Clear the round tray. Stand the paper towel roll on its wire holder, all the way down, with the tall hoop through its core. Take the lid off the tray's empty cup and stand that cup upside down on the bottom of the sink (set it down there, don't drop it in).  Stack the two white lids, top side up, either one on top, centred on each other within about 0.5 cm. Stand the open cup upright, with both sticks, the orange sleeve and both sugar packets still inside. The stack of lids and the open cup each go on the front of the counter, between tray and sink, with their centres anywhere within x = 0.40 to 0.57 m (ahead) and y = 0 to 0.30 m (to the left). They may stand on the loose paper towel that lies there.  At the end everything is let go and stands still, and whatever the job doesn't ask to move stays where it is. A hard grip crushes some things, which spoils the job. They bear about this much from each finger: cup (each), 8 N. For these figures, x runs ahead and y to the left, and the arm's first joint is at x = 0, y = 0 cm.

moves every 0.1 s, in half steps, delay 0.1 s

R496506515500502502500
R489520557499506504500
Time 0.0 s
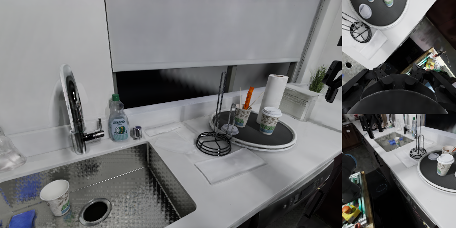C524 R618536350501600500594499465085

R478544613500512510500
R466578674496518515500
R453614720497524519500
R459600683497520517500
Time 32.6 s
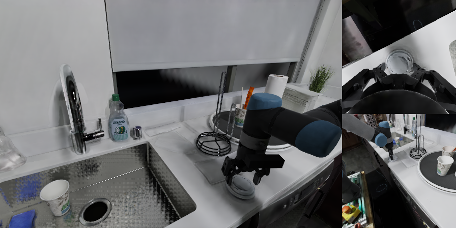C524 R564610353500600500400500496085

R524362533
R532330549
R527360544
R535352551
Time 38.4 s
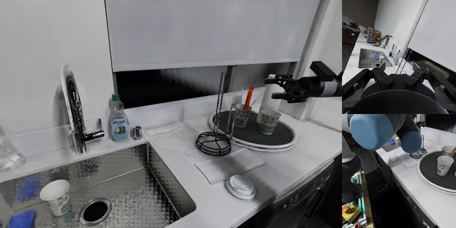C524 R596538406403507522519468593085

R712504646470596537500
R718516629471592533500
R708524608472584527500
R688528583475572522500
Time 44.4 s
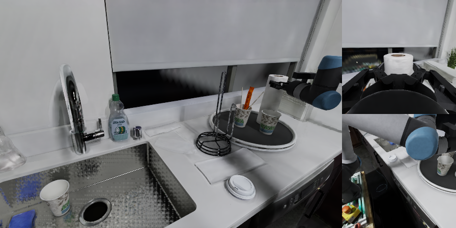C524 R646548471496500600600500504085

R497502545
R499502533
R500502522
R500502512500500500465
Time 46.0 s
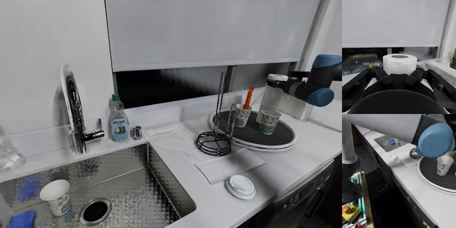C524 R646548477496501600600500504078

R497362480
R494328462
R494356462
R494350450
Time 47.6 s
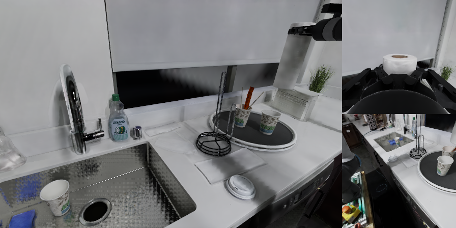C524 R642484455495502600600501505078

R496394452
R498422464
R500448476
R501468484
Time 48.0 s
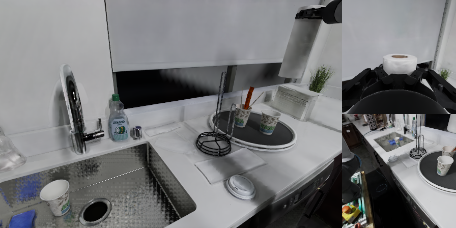C524 R642474450495502600600501505078

R500478490
R501486492
R501492496
hold
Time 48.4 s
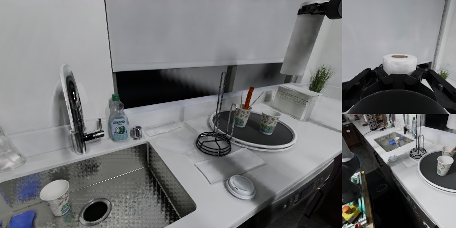C524 R642470448496501600600500504078

hold
R500504502
R500506502
R500506502
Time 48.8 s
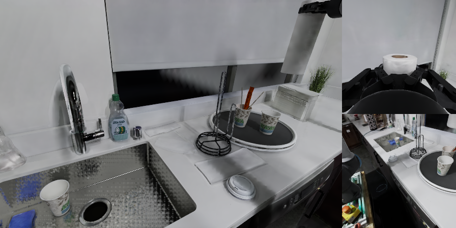C524 R642469448496500600600500504078

R500506502
R500508502
R500508502
R500506502
R500506502
R500504502
R500504502
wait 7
R457494497502494500490
R350484486502474500490
R205468457502446500490
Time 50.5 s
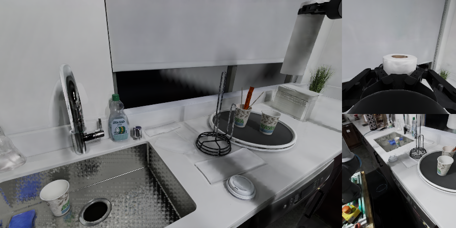C524 R641470448495501600600500505078

R226470458500450500490
R279472461500458500490
R210462424502444500490
R275468435502456500490
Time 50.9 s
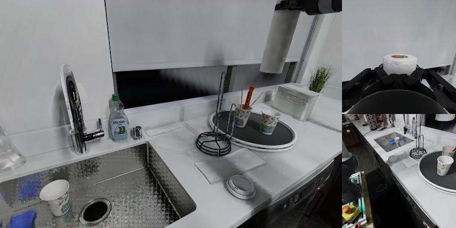C524 R608468444474501597597501526078

R185458383502438500490
R253464400502450500490
R315472419502462500490
R294468394502458500490
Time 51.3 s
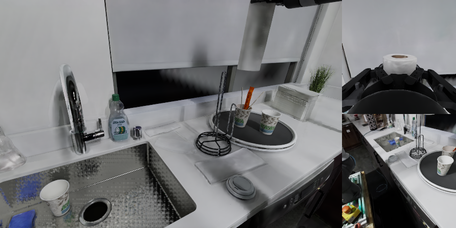C524 R576465433454501589589500546078

R313470395502460500490
R348474411502468500490
R394478436502478500490
R441484461502488500490
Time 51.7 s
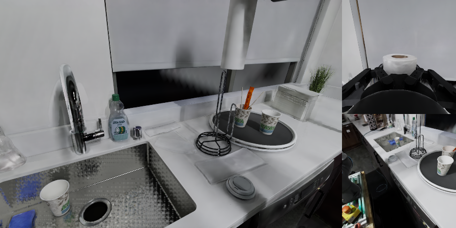C524 R558463424443501582582500557078

R470486480502494502490
R486488490
R493490495
R495490497
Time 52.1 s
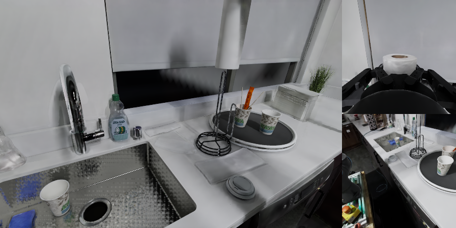C524 R553462420440501580580500560078

R498492498
R500492498
R502496500
hold
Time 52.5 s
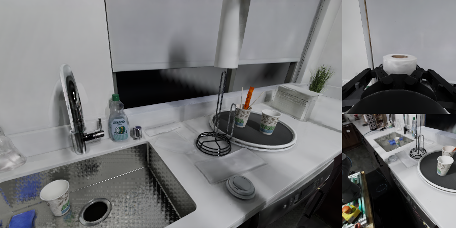C524 R552461420439500580580500561078

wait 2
R502512500
R502524498
R502536498
R502546498
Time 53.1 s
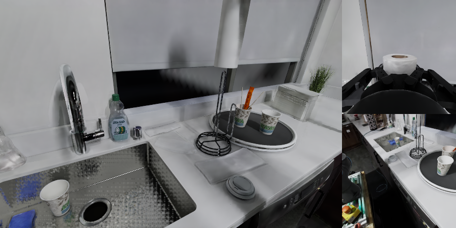C524 R552462420439499580580500561078

R502552498
R502556498
R502556498
R500552498
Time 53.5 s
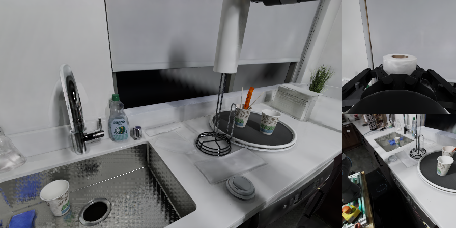C524 R552467420439499580580500561078

R500554498
R500554500
R500556500
R500558498
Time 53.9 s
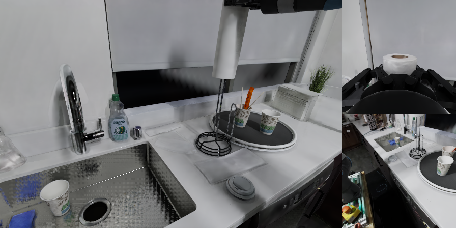C524 R553473420440499580580500560078

R502558498
R502558498
R502558498
R502554498
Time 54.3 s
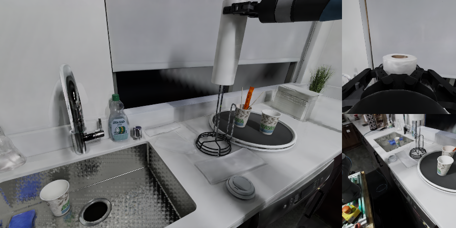C524 R553478420440499580580500560078

R502554498
R502554498
R502556498
R502556498
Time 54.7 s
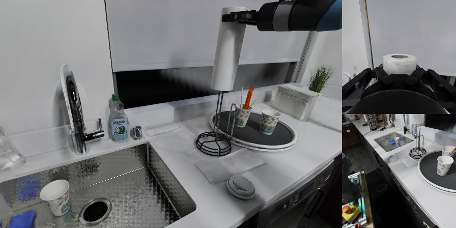C524 R553483420440499580580500560078

R502558498
R502558498
R502558498
R502554500
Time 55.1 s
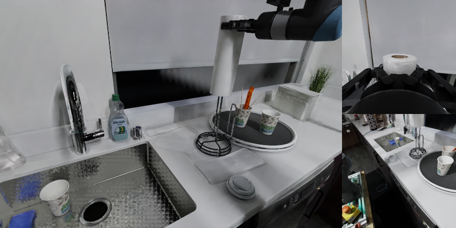C524 R553489420440499580580500560078

R502554500
R502554498
R502556498
R502558498
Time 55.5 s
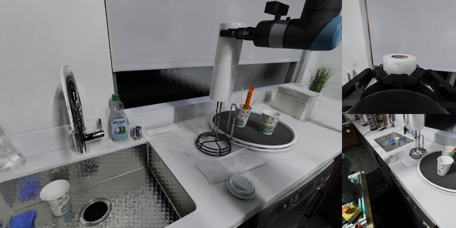C524 R553495420439499580580500561078

R502558498
R502558498
R504558497
R504554497
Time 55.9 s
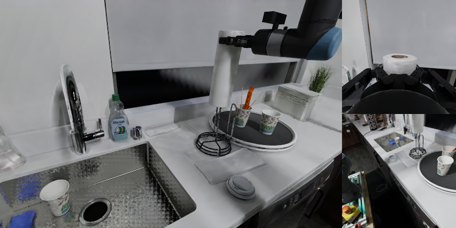C524 R553501420439499580580500561078

R504554497
R502556498
R502558498
R502560498
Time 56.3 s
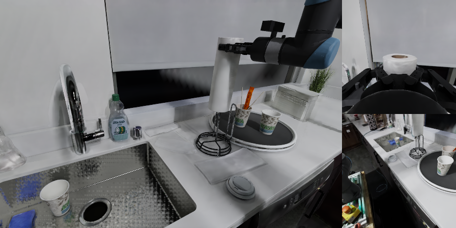C524 R553506419439499580580500561078

R502562498
R502562500
R502564500
R502560500
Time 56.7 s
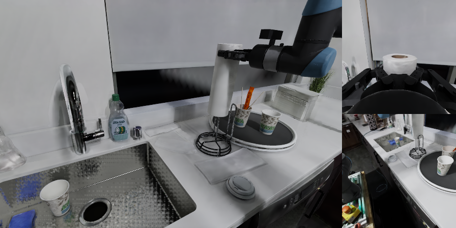C524 R553511419440499580580500560078

R502562500
R502564500
R502564500
R502566500
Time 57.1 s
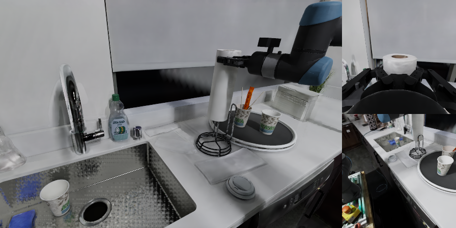C524 R553516419440499580580500560078

R502566500
R502568500
R502566500
R502564500
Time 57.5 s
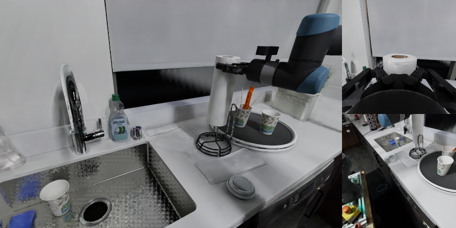C524 R553523419440499580580500561078

R502560500
R502556500
R502554500
R502550498
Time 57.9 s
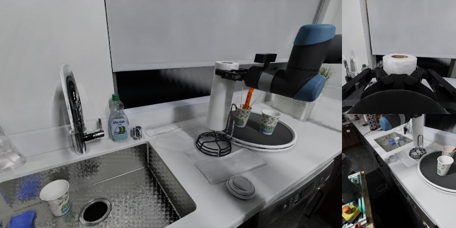C524 R553528419439499580580500561078

R502548498
R502546498
R502542498
R502540500
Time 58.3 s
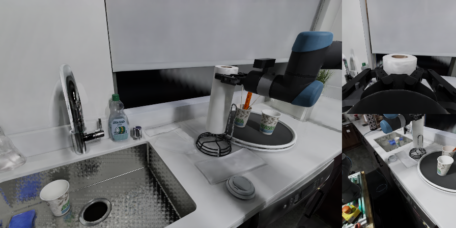C524 R553532419439499580580500561078

R502538500
R502536500
R502534498
R502532498
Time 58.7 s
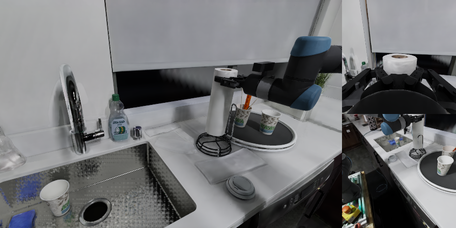C524 R553534419439499580580500561078

R502530498
R502528498
R502528498
R502526498
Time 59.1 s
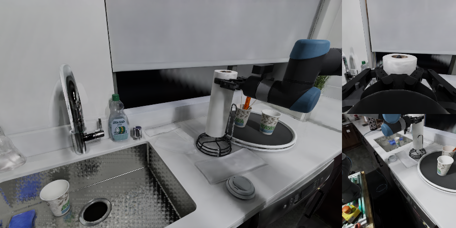C524 R553536419439499580580500561078

R500526498
R500526500
R502526500
R502526498
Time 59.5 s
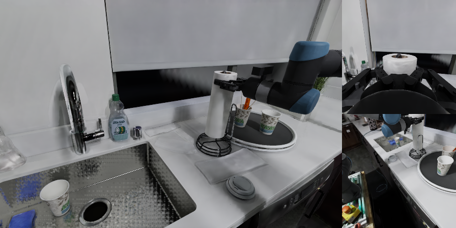C524 R553537419439499580580500561078

R502526498
R502526498
R502526498
R502526498
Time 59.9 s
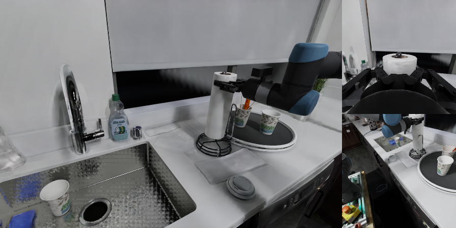C524 R553538419439499580580500561078

R502524498
R502522498496500499514
R502520498496500499507
R502518498496500499507
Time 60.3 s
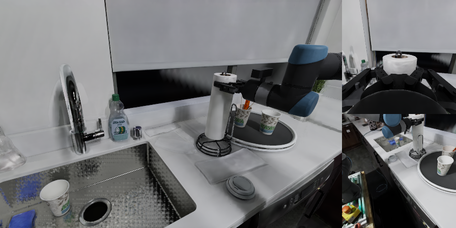C524 R553539419439499580580500561078

R502516498498500498507
R500512500498500498507
R500508500
hold
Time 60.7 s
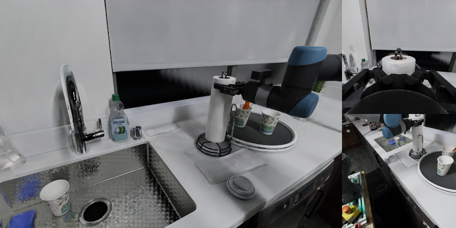C524 R553541419439500580580500561085

hold
hold
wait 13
R509502492
R534516470500504500500
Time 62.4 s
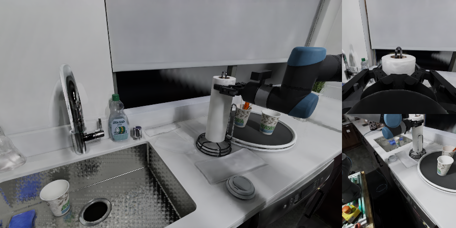C524 R553541419439501580580500561085

R569538436500508500500
R602566394500512500500
R627592358500516500500
R636610330500520500500
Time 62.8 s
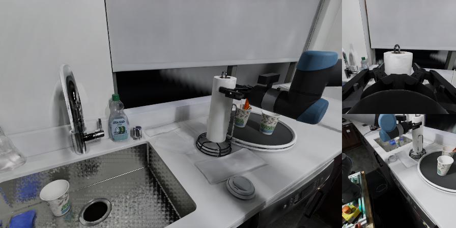C524 R562545411442500582582500558085

R631620319500520500500
R611616326498518500500
R584596357498514500500
R555568400498510500500
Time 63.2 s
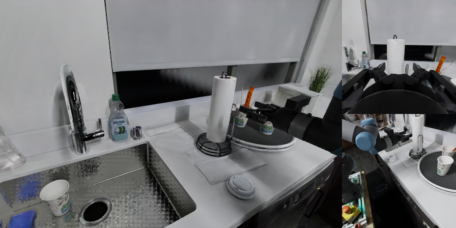C524 R577558391449500586586500551085

R530544438
R517528465
R507518481
R504512487
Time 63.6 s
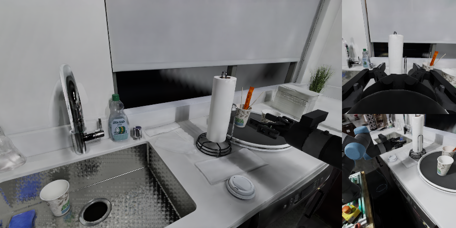C524 R581562384451500587587500549085

R503510491
R501508494
R501506496
R500504498
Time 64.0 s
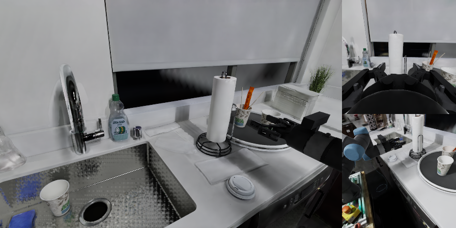C524 R581563383451500587587500549085

hold
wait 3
R502498510
R510500535500508500500
R521502569498516500500
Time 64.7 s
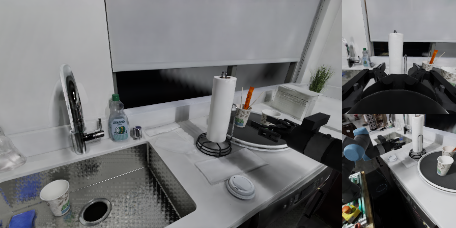C524 R581564384452500587587500548085

R535506614496528501500
R547516652496538501500
R557530685494548501500
R562546707494556501500
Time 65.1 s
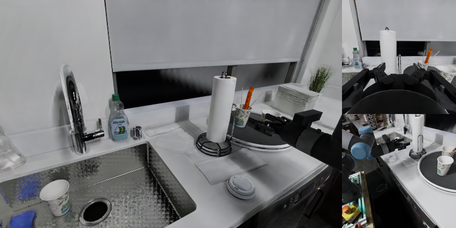C524 R586565397463502593593501537085

R566566716494560499500
R563586715494564499500
R559604701494564499500
R552618682496562499500
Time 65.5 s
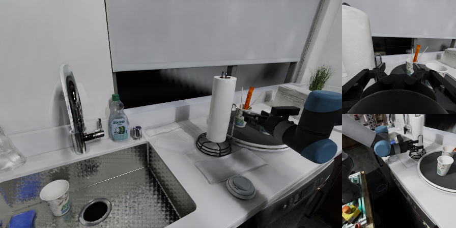C524 R593572419484505599599502516085

R544624655495558497500
R535620626497552496500
R526606595497544496500
R517582566498532498500
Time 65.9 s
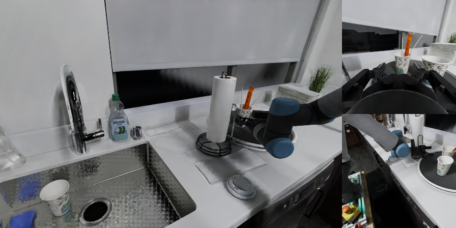C524 R599588440511507599599500489085

R509556541500522498500
R502532526500512500500
R500516514500506500500
R498508511
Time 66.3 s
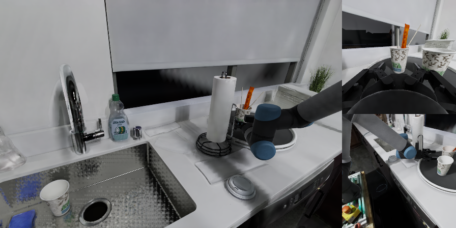C524 R601594445520507598598500480085

R497502507
R497502505
R497500505
hold
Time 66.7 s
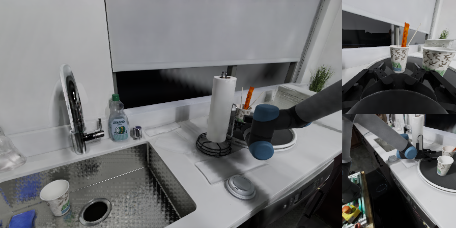C524 R601595445520507598598500480085

hold
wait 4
R504500510
R506502521
R507502533
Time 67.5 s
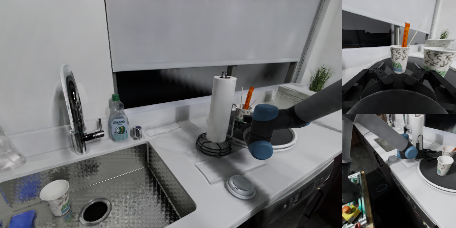C524 R600595446520507598598500480085

R511504543
R512504547
R514504548
R513502542
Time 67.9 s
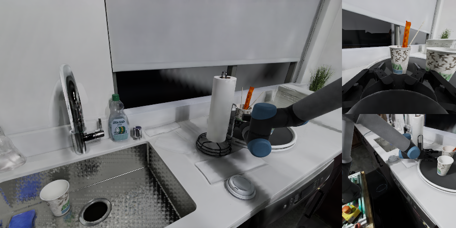C524 R601595451520507598598500480085

R513502542
R513504542
R513504544
R514504548
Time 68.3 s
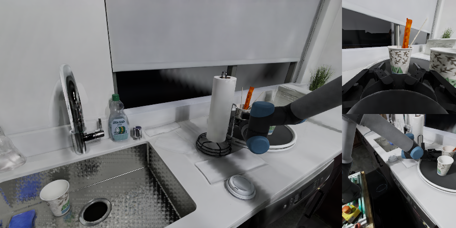C524 R602595456520507598598500480085

R514504548
R514504550
R513504542
R509502531
